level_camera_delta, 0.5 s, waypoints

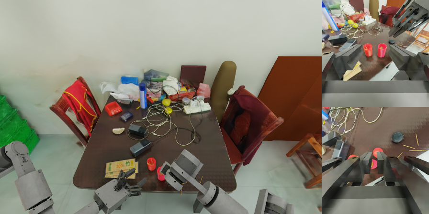R 46 759 358, 3 86 52, 82 27 -50, 11. L -107 728 309, 57 45 69, 77 0 -64, 60. Base. Camera 900, 0 68 73, 100 0 0

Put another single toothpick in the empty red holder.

R525484495462551517501 L500500500500500500502
